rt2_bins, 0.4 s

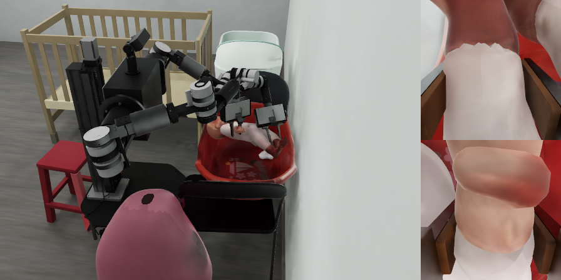R 463 14 302, 6 -10 -99, -83 -55 0, 32. L 650 -6 282, 25 -61 -75, -96 -24 -13, 40. Camera 497 -1497 1291, -9 82 -56, 99 10 0

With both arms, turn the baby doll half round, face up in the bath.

0 122 134 117 132 130 109 255 120 120 118 127 127 108 255
